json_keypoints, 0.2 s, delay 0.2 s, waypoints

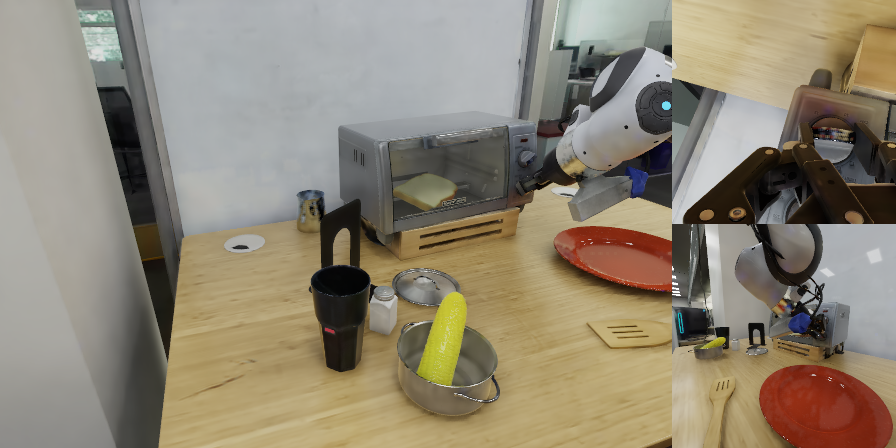R 611 -338 119, 61 -52 -60, 44 85 -30, 36. Camera 308 528 407, 66 -63 -41, -70 -72 -3
{"arm": {"points": [537.9, -276.0, 191.5, 598.5, -362.0, 127.4, 622.7, -314.7, 111.0]}}

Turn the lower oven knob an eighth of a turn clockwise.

{"arm": {"points": [539.1, -282.3, 193.8, 608.6, -348.9, 121.4, 617.2, -331.5, 116.5]}}
